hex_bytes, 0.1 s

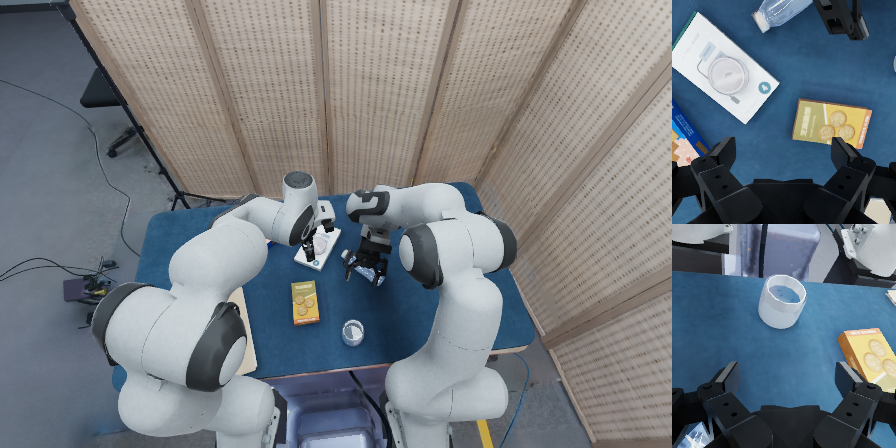R 76 1063 478, -26 65 -71, -96 -27 10, 85. L -100 945 545, -2 100 0, 28 1 -96, 85. Camera 1163, -1 83 56, 100 1 0

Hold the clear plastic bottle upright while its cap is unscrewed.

7AA8037A58A27BF76C0007D588E7C07FE7FC88800B
